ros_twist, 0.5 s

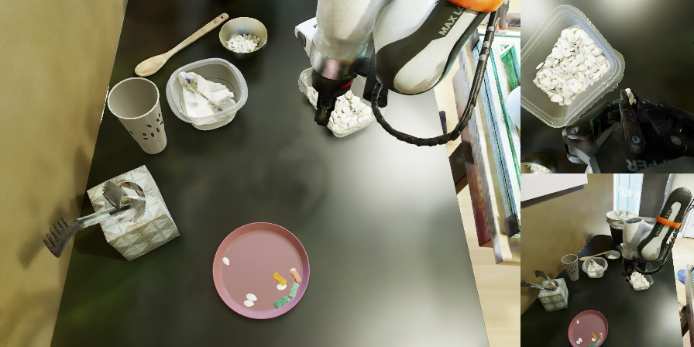R 447 44 101, -1 1 -100, 21 98 1, 10. Camera 537 537 817, 4 -45 -89, -100 -8 0

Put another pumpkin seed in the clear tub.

twist: {linear: {x: -0.036, y: -0.112, z: 0.003}, angular: {x: -0.01, y: 0.00, z: 0.01}}
gripper: {position: 0.000}
